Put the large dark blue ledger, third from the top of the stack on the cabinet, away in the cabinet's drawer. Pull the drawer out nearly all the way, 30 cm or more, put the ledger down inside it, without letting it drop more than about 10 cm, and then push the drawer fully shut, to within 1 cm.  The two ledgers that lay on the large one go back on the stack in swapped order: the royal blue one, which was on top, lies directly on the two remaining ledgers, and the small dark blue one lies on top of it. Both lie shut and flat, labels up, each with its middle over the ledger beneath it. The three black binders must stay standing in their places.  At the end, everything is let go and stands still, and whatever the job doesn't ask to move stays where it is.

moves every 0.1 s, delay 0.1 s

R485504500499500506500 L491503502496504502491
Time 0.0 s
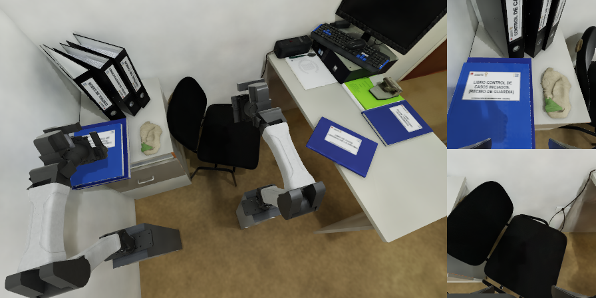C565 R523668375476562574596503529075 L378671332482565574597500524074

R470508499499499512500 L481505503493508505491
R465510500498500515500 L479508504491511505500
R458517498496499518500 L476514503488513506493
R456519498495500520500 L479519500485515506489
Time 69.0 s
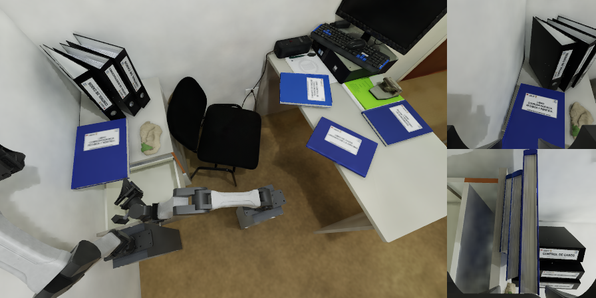C565 R389721317424502564496400499058 L352627306460548578589499546046

R500497500 L502498499
R500497500 L501498499
R500497500
R500497500
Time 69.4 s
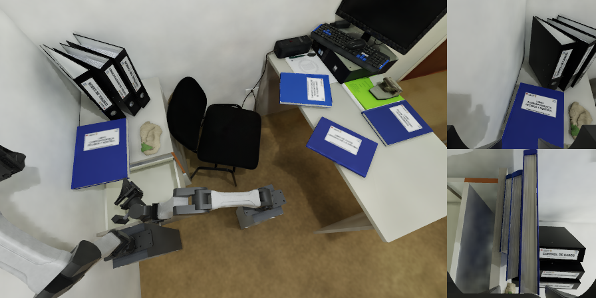C565 R389721317424502564496400499058 L353626306460548578589499546046

R500497500
R500497500
R500497500
R500497500
R500497500
R500498500
R500498500
R500498500
R500498500
R500498500
R500498500
R494496504500502501500
R489494508500503501500
R483492512500505501500
R481499514500506499500
R484514518500507494500
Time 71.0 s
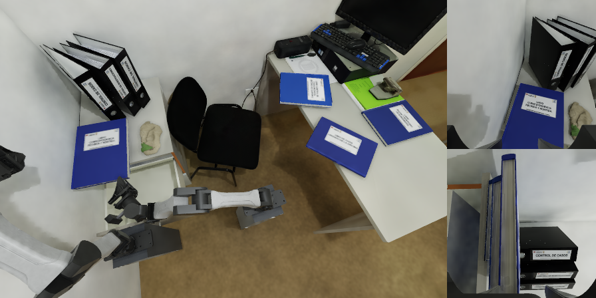C565 R383711316424496565506400500059 L353626306460548578589499546046

R486526523500507491500
R491527523500506491500
R496527522501504491500
R501527522501504492500
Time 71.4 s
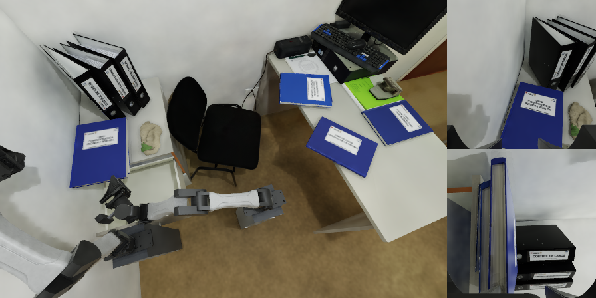C565 R380711316427497568504400500059 L353626306460547578589499546046

R502527522501503493500
R502527521501503493460
R502527521501503493460
R502521520501504495460
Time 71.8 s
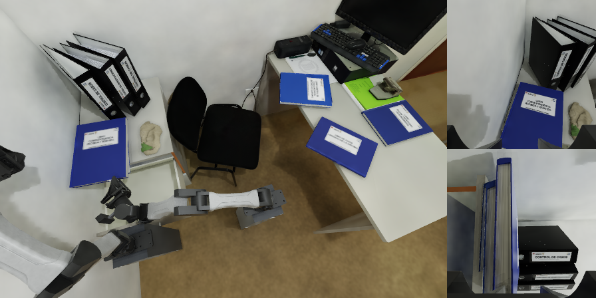C565 R379715317426500567500400500024 L353626306460547578589499546046

R502510519500504497476
R502502517500504499493
R503503514500503499494
R503504511500503499495
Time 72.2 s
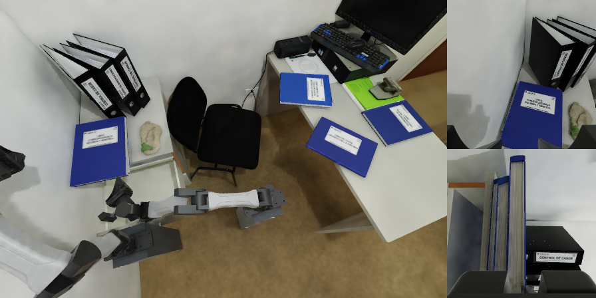C565 R379717319426501568499400500005 L353626306460547578589499546046

R503504510
R503504510
R512504504
R520505498
R528505492500503498497
